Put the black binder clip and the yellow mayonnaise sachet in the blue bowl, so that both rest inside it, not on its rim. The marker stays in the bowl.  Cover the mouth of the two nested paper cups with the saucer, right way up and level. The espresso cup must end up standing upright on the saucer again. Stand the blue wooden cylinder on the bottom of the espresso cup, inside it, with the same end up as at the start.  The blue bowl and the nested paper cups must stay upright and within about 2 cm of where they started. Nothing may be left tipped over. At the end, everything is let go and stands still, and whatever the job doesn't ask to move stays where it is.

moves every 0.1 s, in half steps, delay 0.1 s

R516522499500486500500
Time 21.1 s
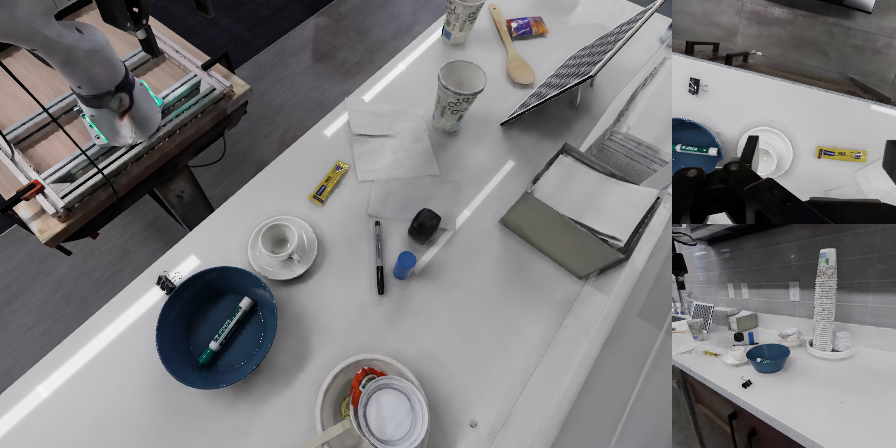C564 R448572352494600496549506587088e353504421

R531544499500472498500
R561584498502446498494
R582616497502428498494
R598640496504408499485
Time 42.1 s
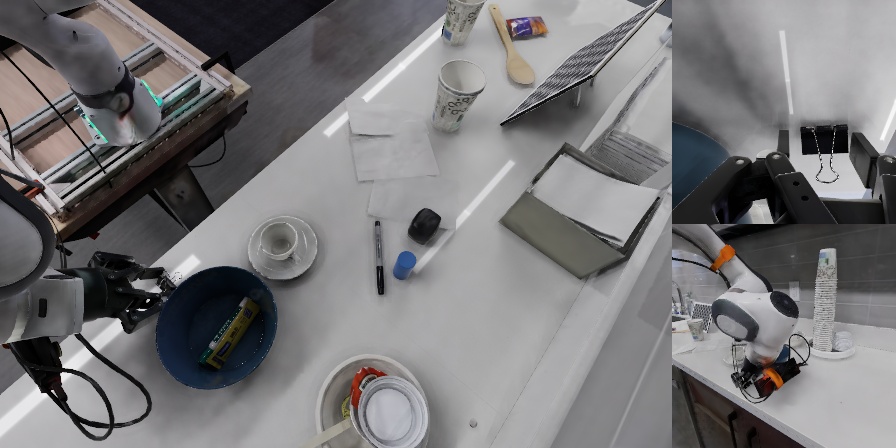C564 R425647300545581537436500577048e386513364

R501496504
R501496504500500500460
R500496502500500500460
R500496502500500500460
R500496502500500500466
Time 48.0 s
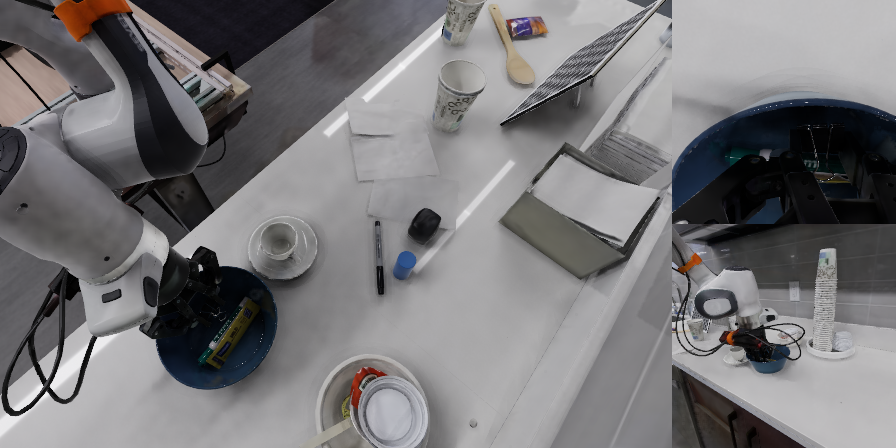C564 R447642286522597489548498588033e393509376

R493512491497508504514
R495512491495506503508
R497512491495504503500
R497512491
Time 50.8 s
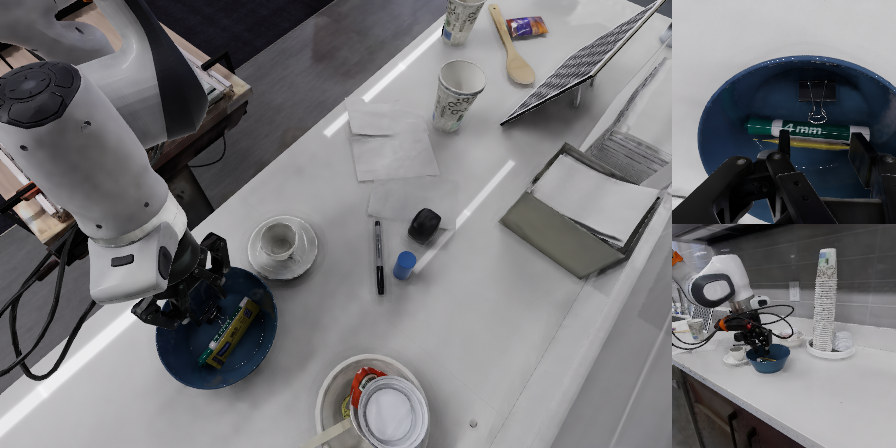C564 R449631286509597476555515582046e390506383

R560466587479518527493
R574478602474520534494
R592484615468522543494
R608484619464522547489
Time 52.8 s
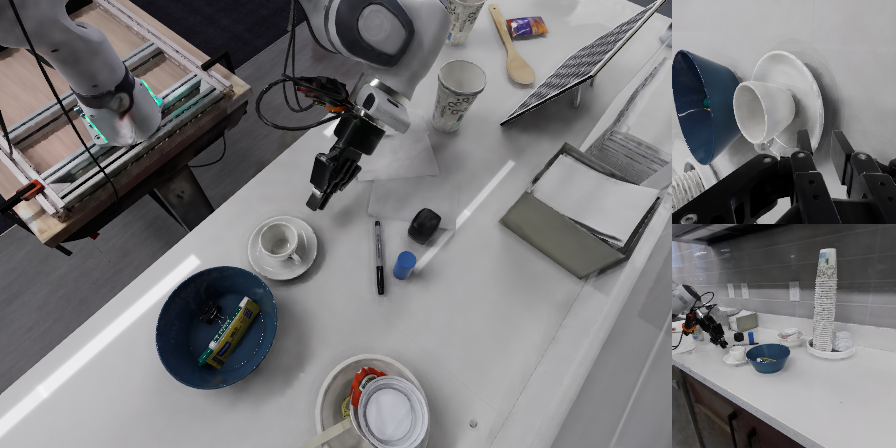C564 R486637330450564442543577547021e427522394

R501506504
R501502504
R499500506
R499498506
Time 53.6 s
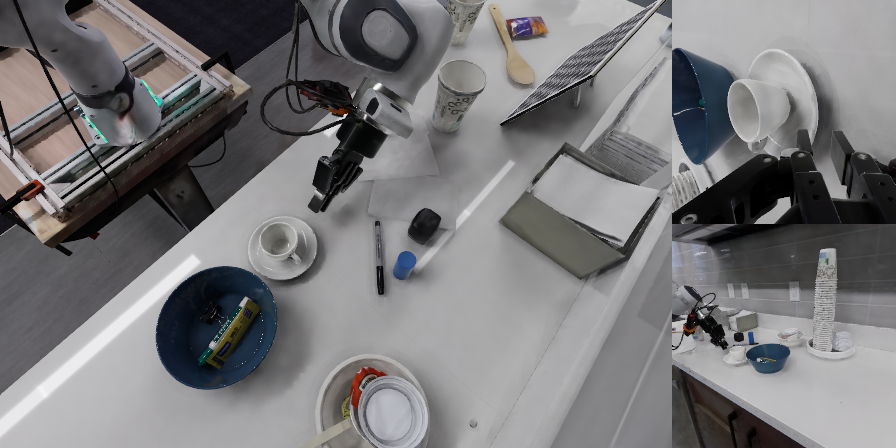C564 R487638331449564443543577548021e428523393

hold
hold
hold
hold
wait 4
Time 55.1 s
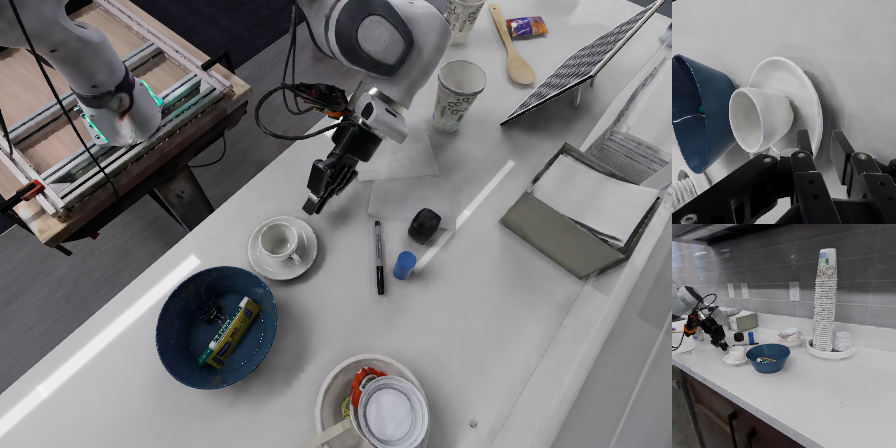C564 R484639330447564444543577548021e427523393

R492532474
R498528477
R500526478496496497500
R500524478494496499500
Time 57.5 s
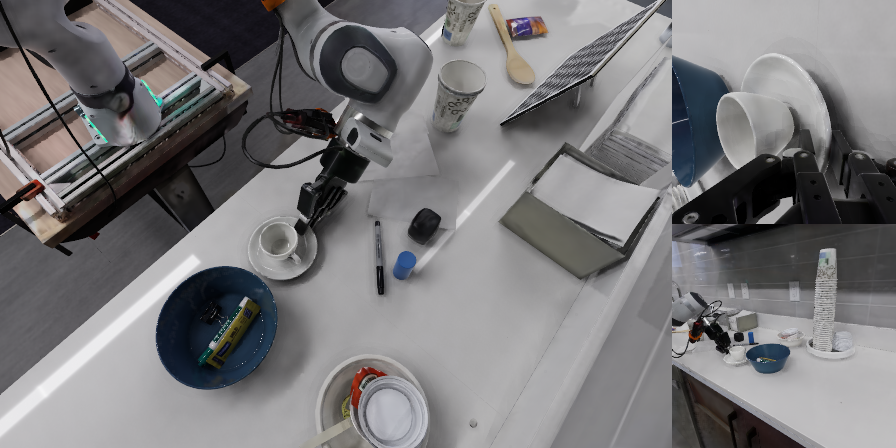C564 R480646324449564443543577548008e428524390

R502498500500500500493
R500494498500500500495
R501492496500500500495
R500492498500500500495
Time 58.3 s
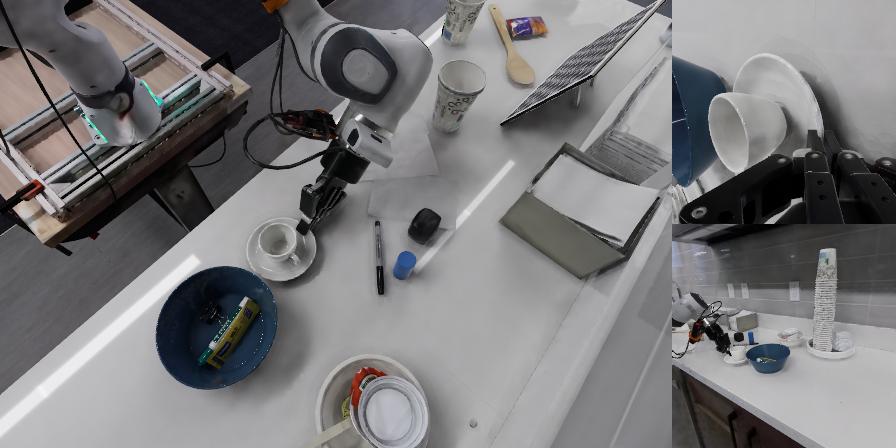C564 R480646323449564443543577548006e428524391

R498484502
R498472502
R496454501
R493440503
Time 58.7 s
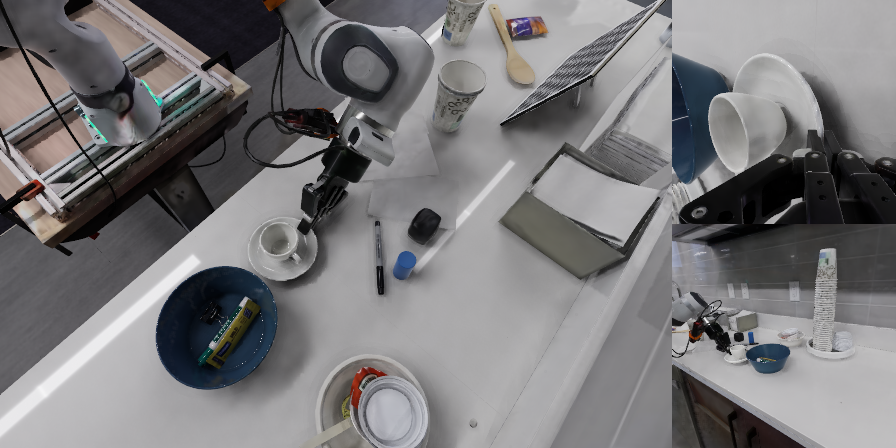C564 R481645323450565443543576548006e428524391

R493436503
R491438505
R489458506
R488476508
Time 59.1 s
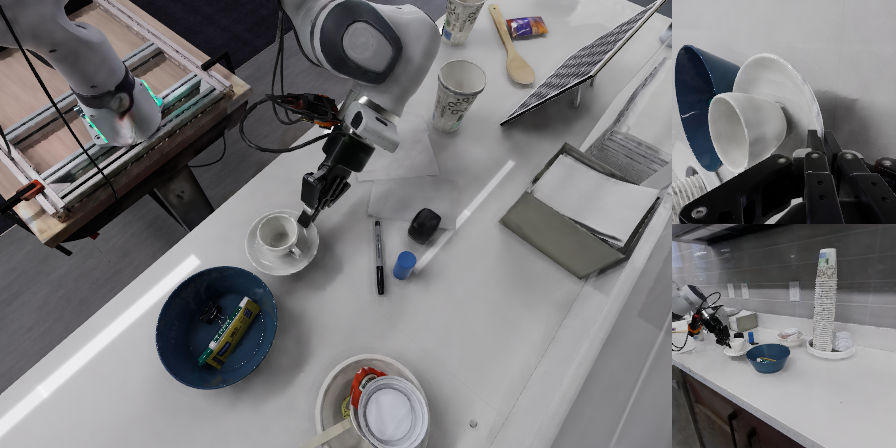C564 R482636323450564442544577547006e425521391

R487492508
R486500510
R486500510
R487500508
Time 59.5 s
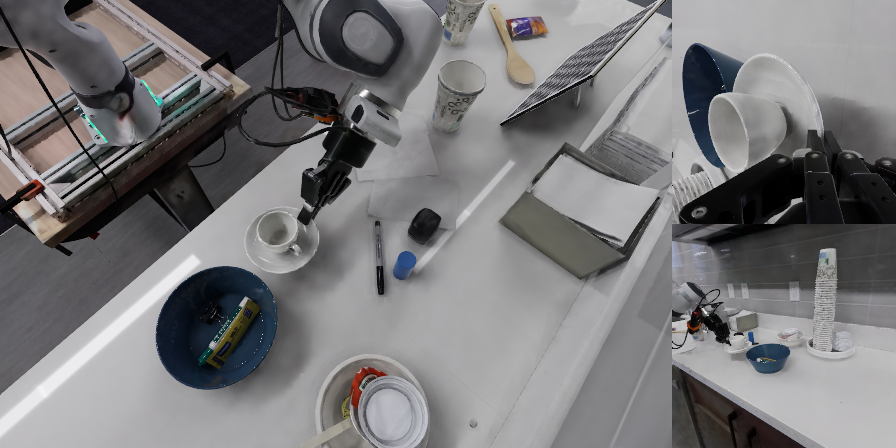C564 R482634322450564442544577547006e423520392

R488500508
R491500507
R495500507
R497498506
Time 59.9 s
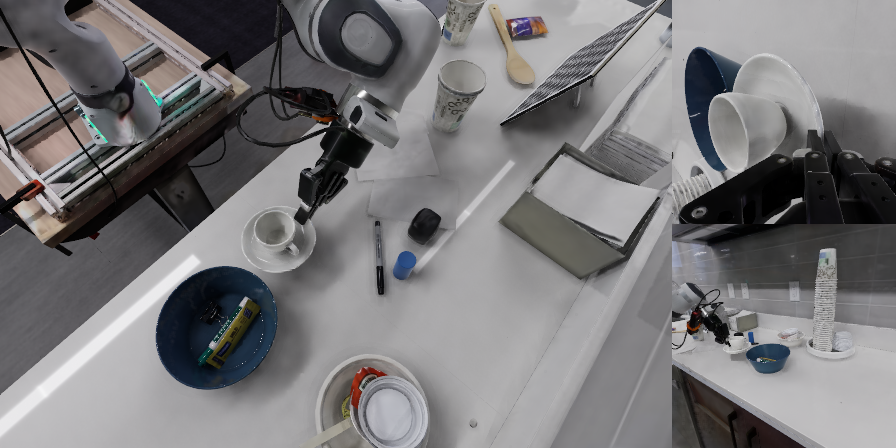C564 R480634323449564442542577548006e423520392

R499498504
hold
hold
hold
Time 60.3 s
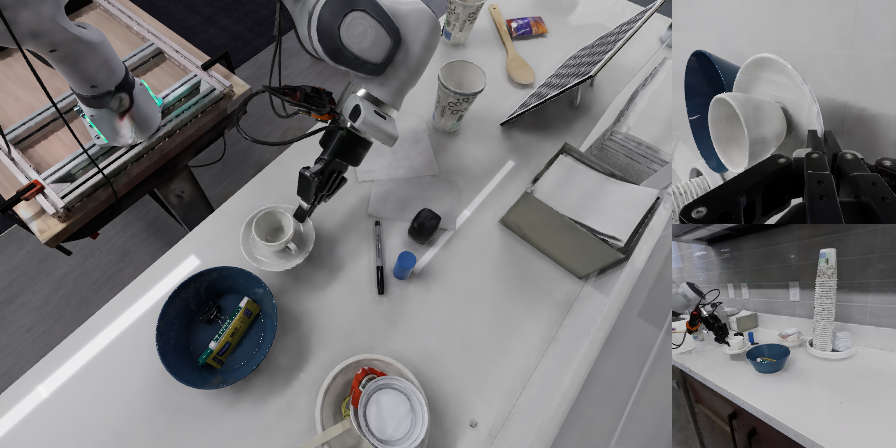C564 R480634323449564443542577548006e423519392

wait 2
R502486500500498500495
R502470500500494500495
R516446515500488500495
R528428529498482500495
R552424555498474498495
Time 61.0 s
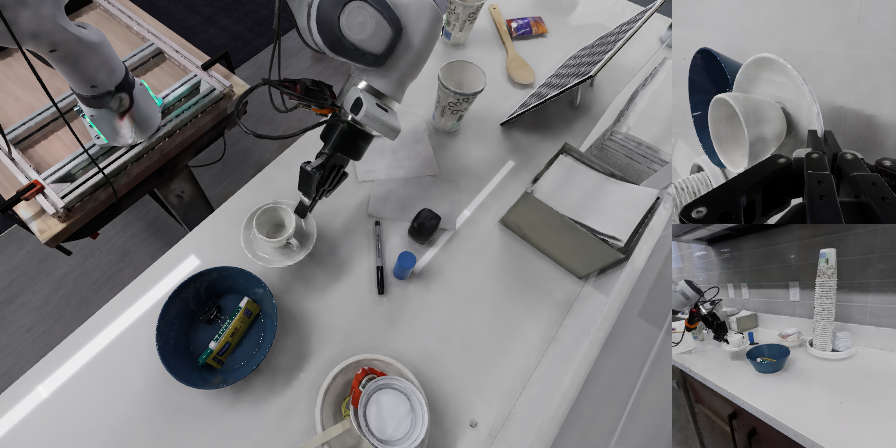C564 R481630325450565442541576550006e421518393

R568428576496468499495
R581440588496462499495
R586452591494460499495
R593464588494458501495
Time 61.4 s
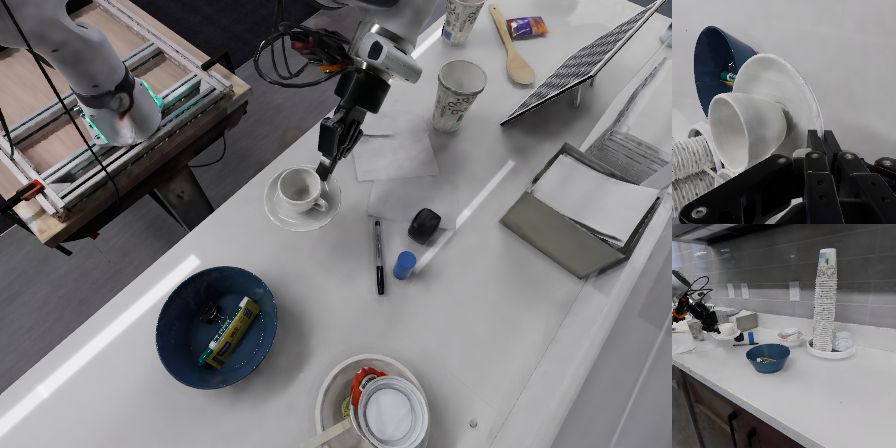C564 R492620340462567436533575558006e417514398

R595470585494456501495
R600472584494454501495
R606472585494454499495
R611472585496452497495
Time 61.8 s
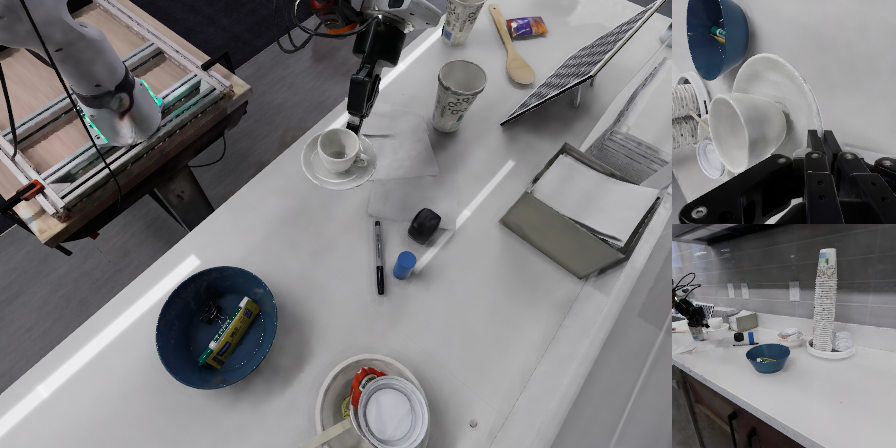C564 R503616354474566430522575562006e416513402

R615472586496452497495
R619474587498452498495
R619476589498452498495
R623480591499452496495
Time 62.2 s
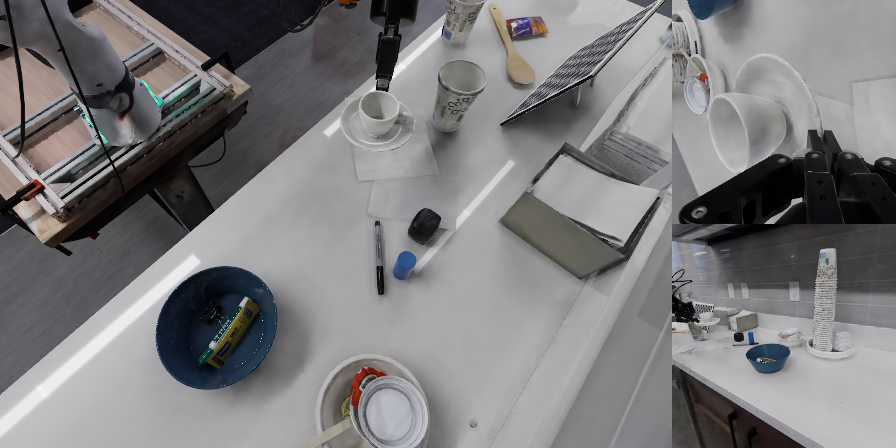C564 R517611371492567426505574567006e416513407

R625484592497454495495
R628488594496456497495
R630490597496460497495
R630496597496462497495
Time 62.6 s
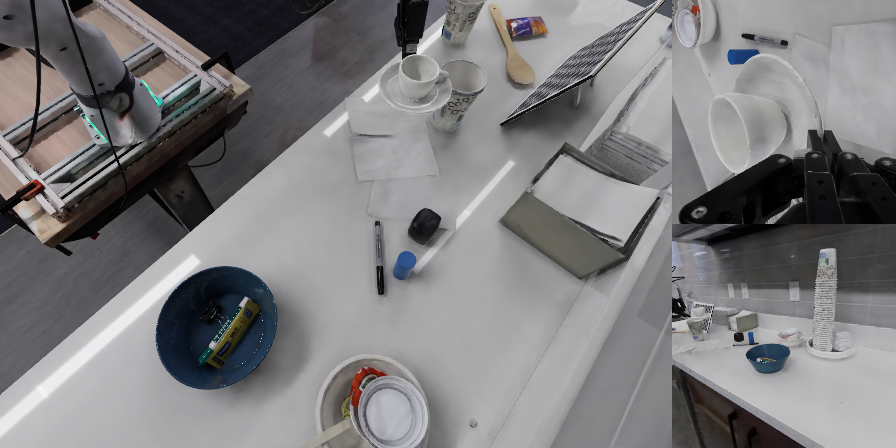C564 R529607385507567426493574567006e417514410

R630500595496466497495
R620510583496470497495
R610520571498474498495
R588530545498482498495
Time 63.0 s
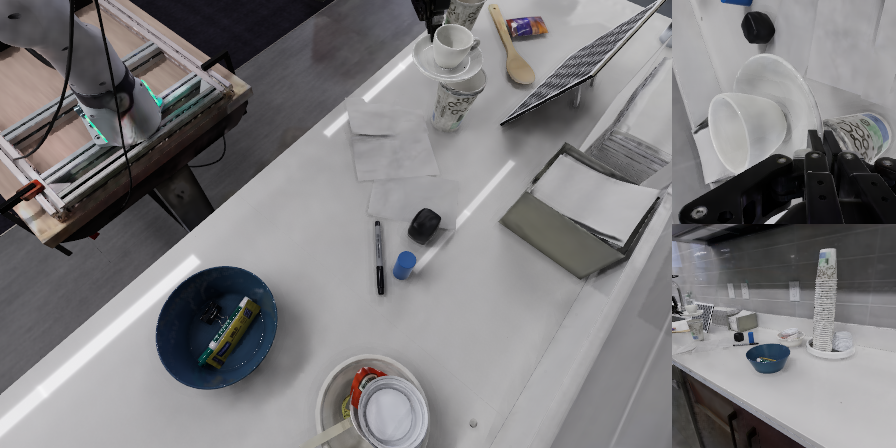C564 R543606401519567429482574565006e423519413

R569536524497488495495
R553530509497492495495
R546520502497494495495
R540512501497494495495
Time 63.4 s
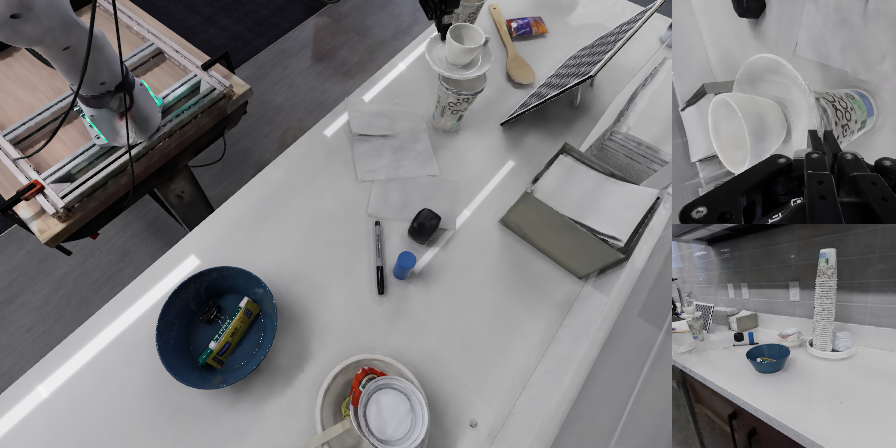C564 R546610404520568429480574564006e427522415

R538506500497494493495
R536506500497494495495
R535508500497494495495
R530508501499496496495
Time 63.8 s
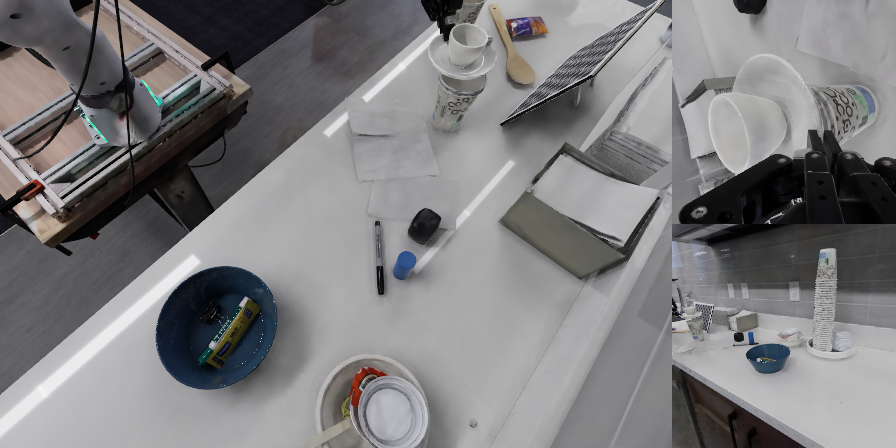C564 R549609404522567429480574564006e428523415

R520508499
R512506498
R505500497
hold
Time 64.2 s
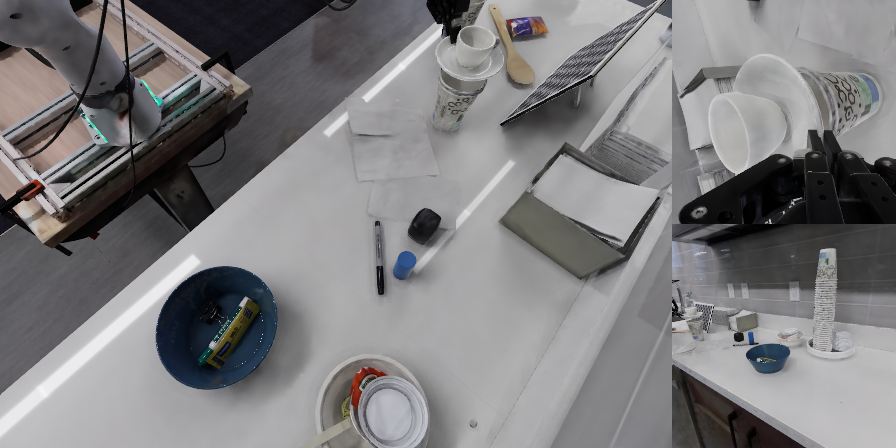C564 R551611404524566429479575563006e429524415

R498496500
R496498501
R496498501
R496498501
R496498501
R496498501
R496498501
R496498501
R496498499
R494498499
R494498499
R494498499
R494500499
R494500499
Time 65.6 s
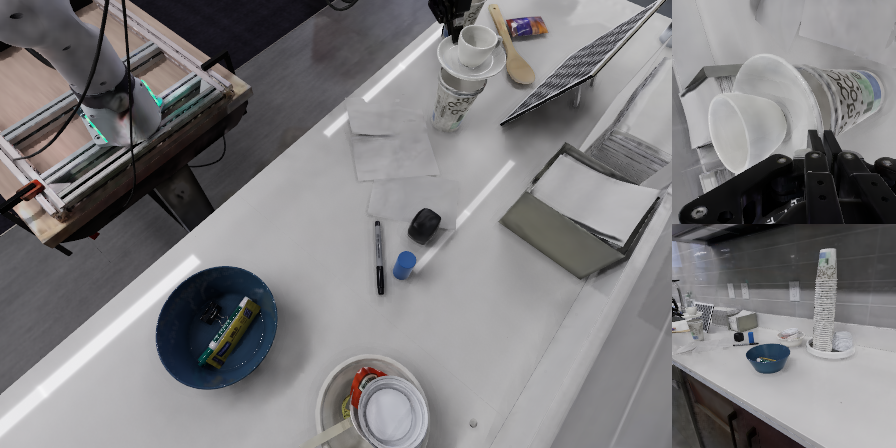C564 R552610404524566429480575563006e429525415

R494502499
R496502499
hold
hold
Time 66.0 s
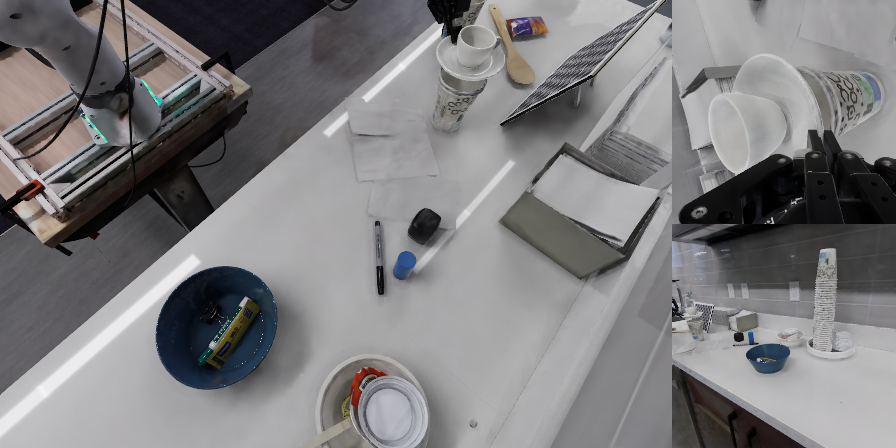C564 R551610404524566429480575563006e429524415

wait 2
R498508500
R496516499
R494524499
R496526499502500502495
R500522500
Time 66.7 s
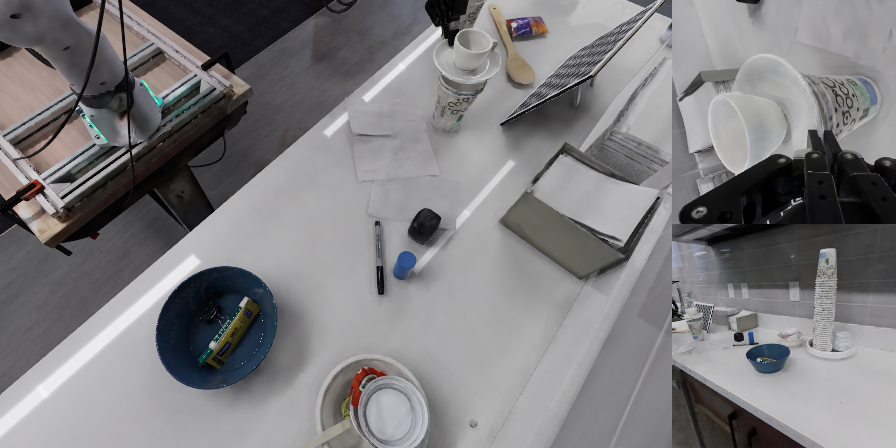C564 R550612404523566429480575563006e429524415

R502520500
R506522501
R506522501
R508522501
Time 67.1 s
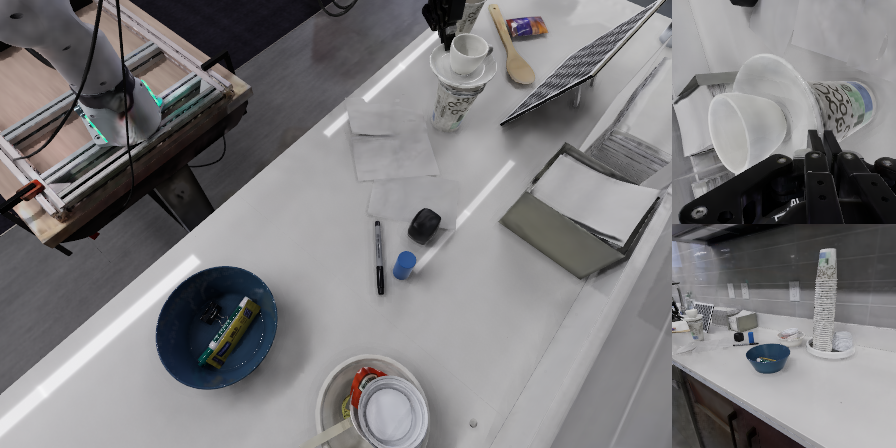C564 R549614404523567429479575563006e429524415

R510522502
R510518502
R512516502
R512514502
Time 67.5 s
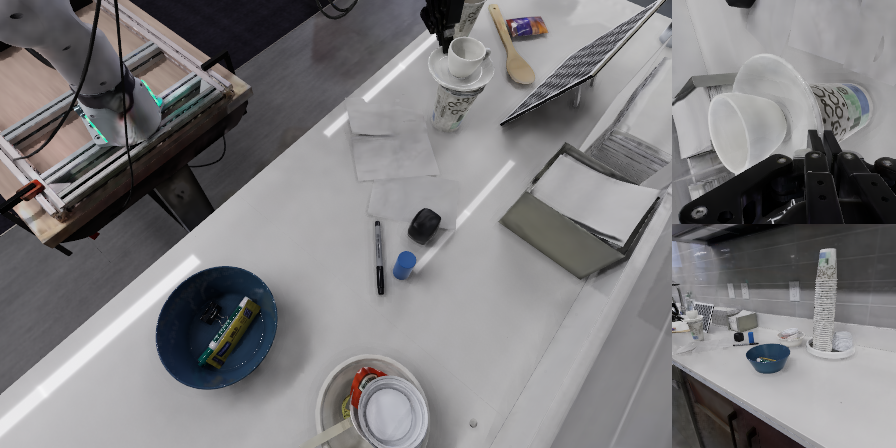C564 R549616404523567429479574564006e429524415

R512512502
R512512502
R512512502
R512512502
R512510502
R512510502
R510510502
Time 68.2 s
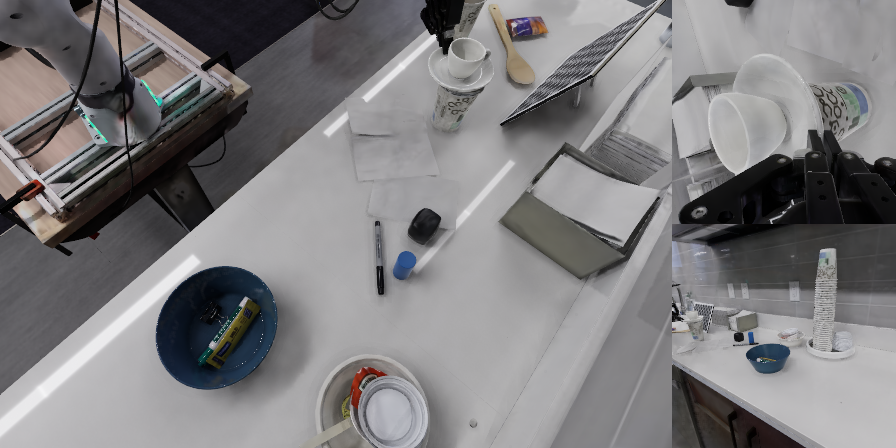C564 R549616404523567429479574564006e430525415

R508510501
R506508501
R504508501
R500506500
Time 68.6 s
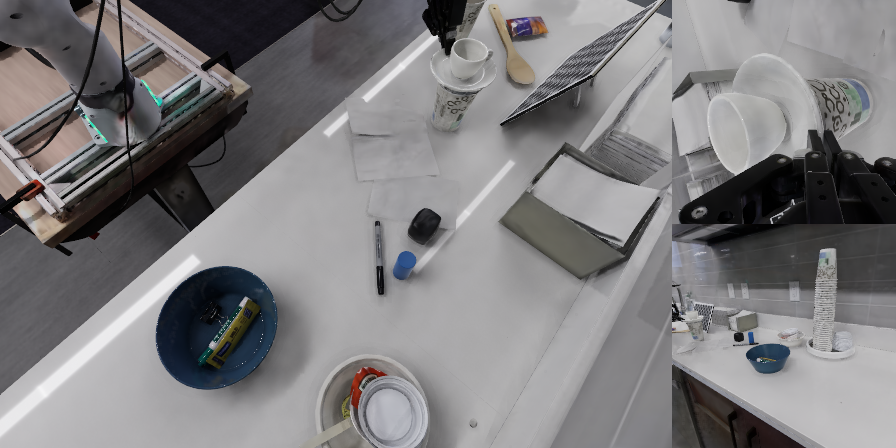C564 R550616404523567429479575563005e430525415

R498504502
R496504501
R496504501
R496504501502500500516
R496504501502500500516
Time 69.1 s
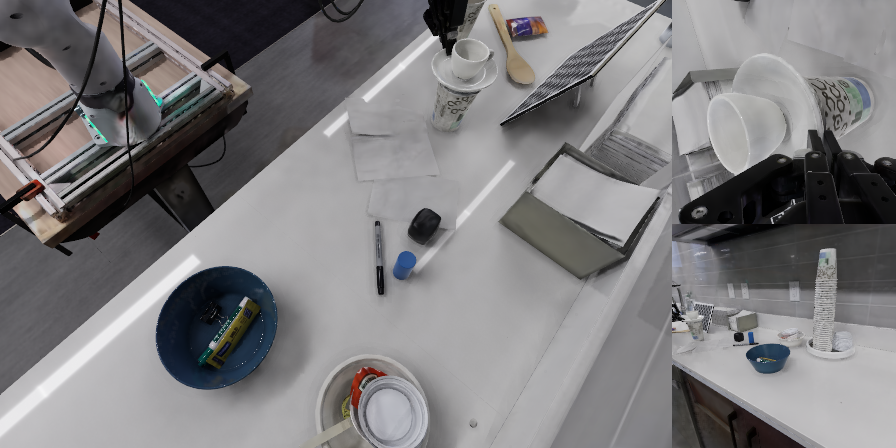C564 R551617404523567429479575563007e431526415

R496504501502500500515
R498498500500500500506
R498490500
R498490500
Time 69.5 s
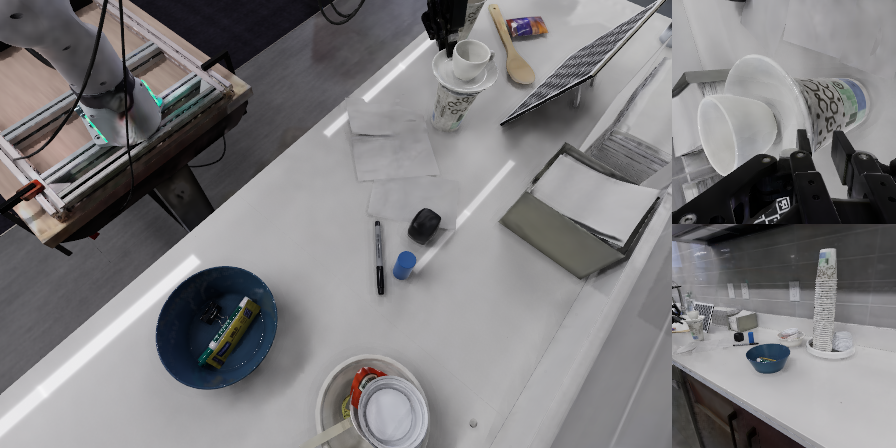C564 R550618404523567429479574564022e431526415

R498490500
R498490500
R498490500
R498490500
R498494500
R494488509504500501500
R489482518506500503500
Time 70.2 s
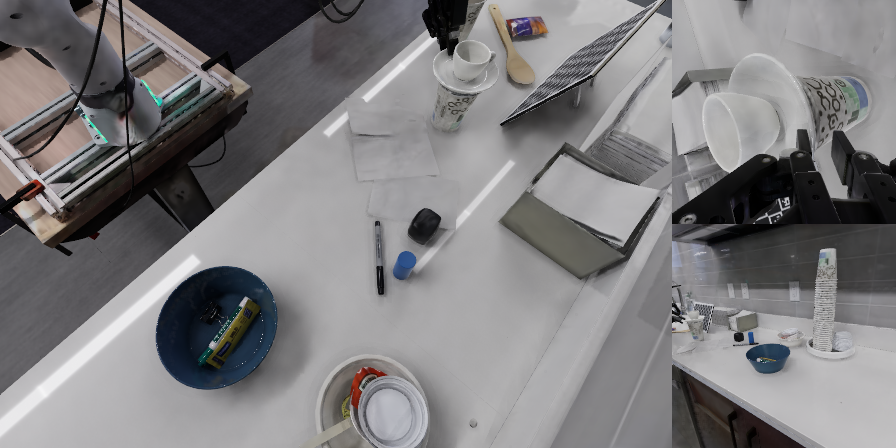C564 R551617404524567430480574564022e430525415

R484460534511500506500
R476440545517500509500
R473418506522500512500
R470402459524500514500
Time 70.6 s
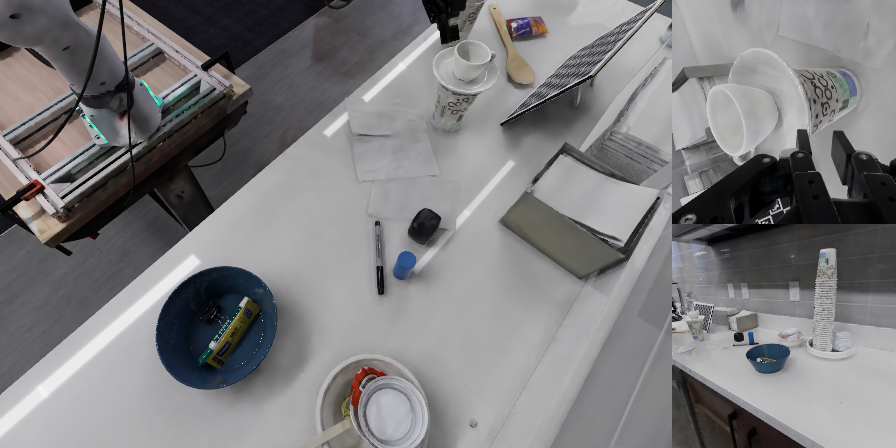C564 R550612409524571434479570568022e428523414

R463430396528500515508
R455466355530500515508
R450510338534498516510
R446538335534496516505
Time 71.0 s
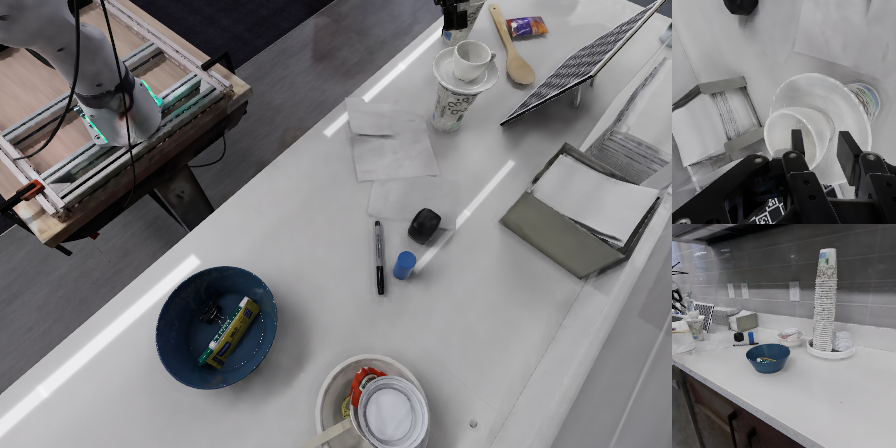C564 R546600392518582446477557579030e421516406

R445552341536494514509
R446554347536494514505
R448550351538494514509
R452546352538496512505
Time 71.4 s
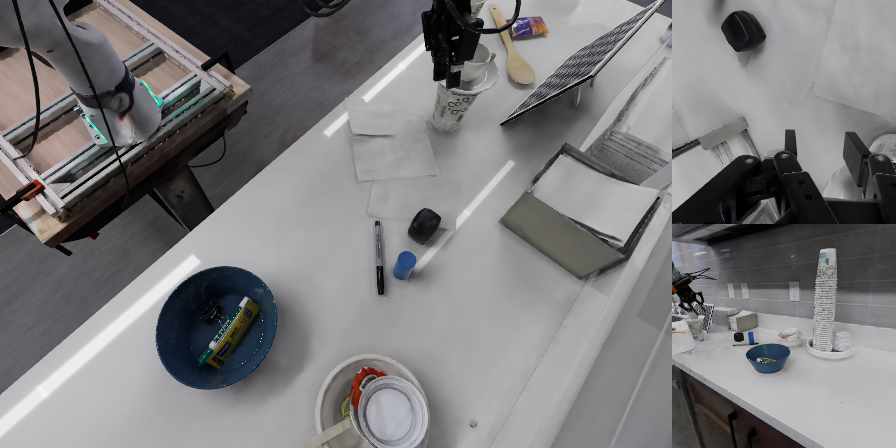C564 R540606369512591460474542587039e417514397

R456544351536496512509
R460546349535494510505
R468552349535494510506
R479556348533494510500
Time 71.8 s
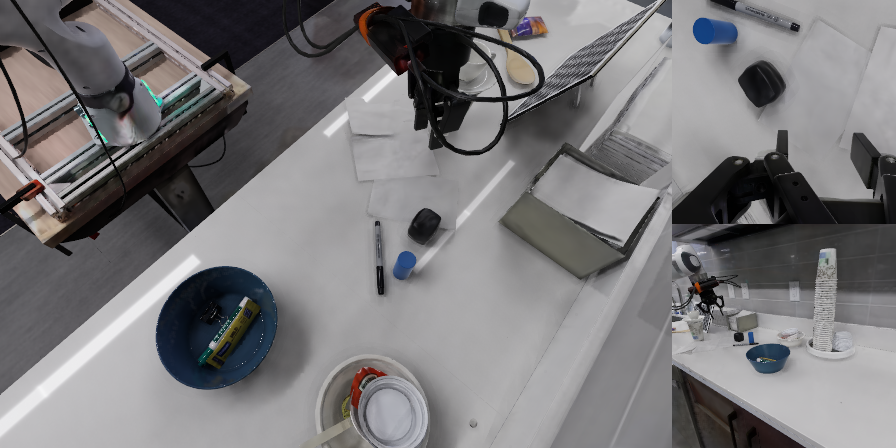C564 R529612341506598479471522593049e415515386

R485556347531496509500
R486556352529496511500
R491548369527496509500
R497544384525496508500
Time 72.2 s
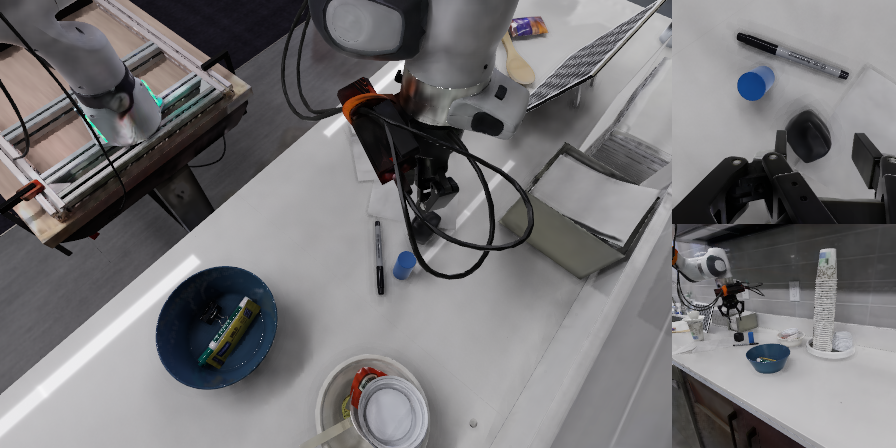C564 R523619318502600492471508595051e418521375

R504534414517496505500
R509528435512496504500
R512520465508496503500
R512514486506496503500
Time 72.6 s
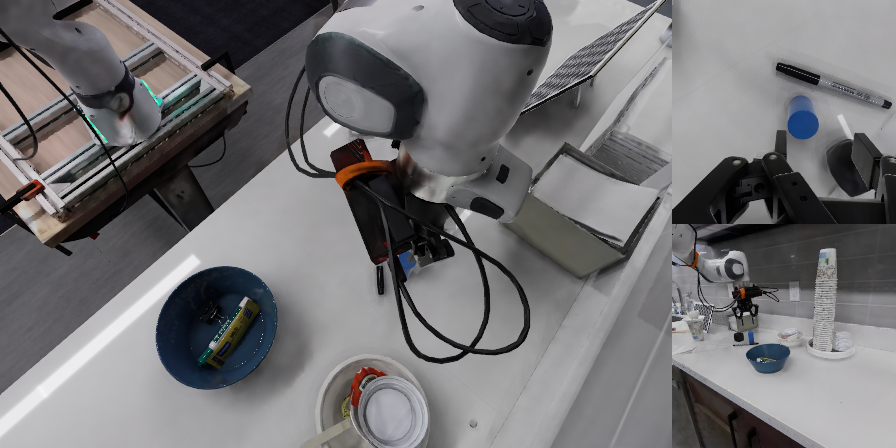C564 R522622306501600498471503596051e421528367

R512510498506496503500
R510508500504496501500
R508508501504496501500
R508508503504496503500
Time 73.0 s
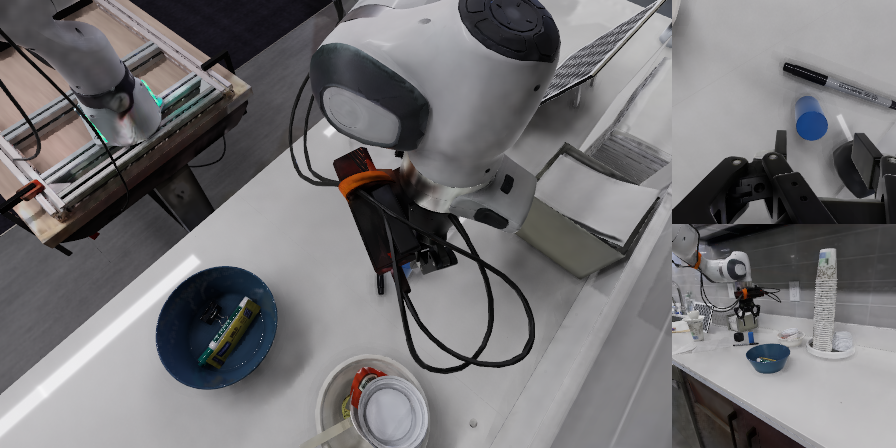C564 R523622305501600498471502596051e422530366

R506508501
R506506499
R505504497
hold
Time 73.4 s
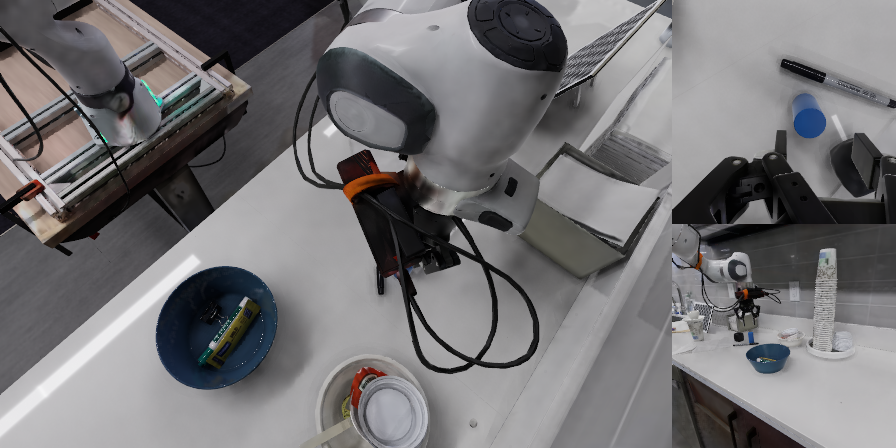C564 R523623305500600500469500595051e423531366

hold
hold
hold
hold
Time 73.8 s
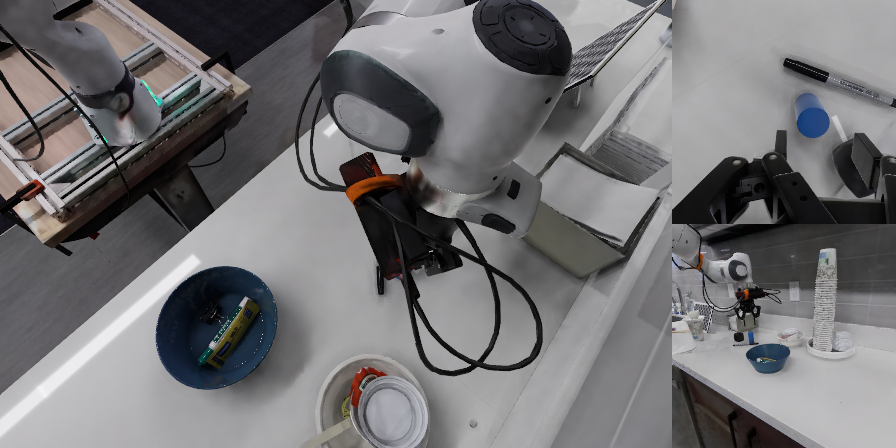C564 R524624305500600500469500595051e424532366

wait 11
R498520502
R500538502
R500536502
R505544497
R509544493
R512544492
